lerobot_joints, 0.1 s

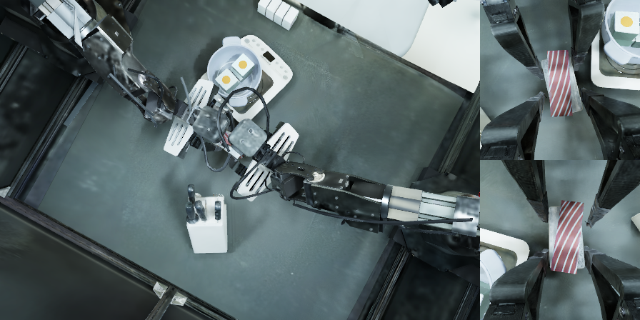R joints -18 -2 40 47 18 -58, 77 -57 101, -4 65 -76, 100 2 -3, 36. L joints 16 9 24 -45 22 60, 78 -13 116, -10 -67 -73, -99 15 1, 37. Camera 152 27 778, -8 -4 -100, -47 88 0
{"right_j1.pos": -17.9, "right_j2.pos": -1.6, "right_j3.pos": 39.8, "right_j4.pos": 46.6, "right_j5.pos": 17.5, "right_j6.pos": -57.9, "right_grip.pos": 58, "left_j1.pos": 16.3, "left_j2.pos": 9.0, "left_j3.pos": 24.4, "left_j4.pos": -45.1, "left_j5.pos": 22.3, "left_j6.pos": 60.4, "left_grip.pos": 58}

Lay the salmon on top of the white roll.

{"right_j1.pos": -17.9, "right_j2.pos": -1.6, "right_j3.pos": 39.8, "right_j4.pos": 46.6, "right_j5.pos": 17.5, "right_j6.pos": -57.9, "right_grip.pos": 0, "left_j1.pos": 16.7, "left_j2.pos": 9.2, "left_j3.pos": 24.3, "left_j4.pos": -45.8, "left_j5.pos": 22.5, "left_j6.pos": 61.4, "left_grip.pos": 60}
